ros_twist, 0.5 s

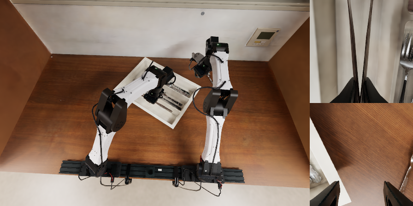R 540 -259 112, 21 7 -97, 59 -80 7, 46. L 366 16 84, 8 16 -98, 86 -52 -1, 9. Camera -29 -22 819, 45 2 -89, 5 -100 0

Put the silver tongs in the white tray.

right_twist: {linear: {x: 0.030, y: -0.113, z: -0.001}, angular: {x: 0.05, y: -0.14, z: -0.28}}
right_gripper: {position: 0.047}
left_twist: {linear: {x: 0.000, y: 0.000, z: 0.000}, angular: {x: 0.00, y: 0.00, z: 0.00}}
left_gripper: {position: 0.000}
